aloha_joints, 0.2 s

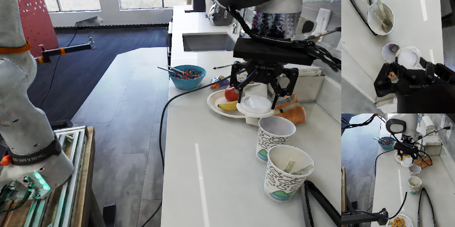R joints 0 13 -14 -105 4 119 -67, 601 -137 162, 0 0 -100, -78 63 0, 77. Camera 292 -540 446, 17 82 -55, 97 -23 -4
[0.002, 0.231, -0.243, -1.839, 0.067, 2.070, -1.167, 0.87]

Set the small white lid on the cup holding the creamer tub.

[-0.010, 0.318, -0.238, -1.735, 0.091, 2.051, -1.181, 0.43]
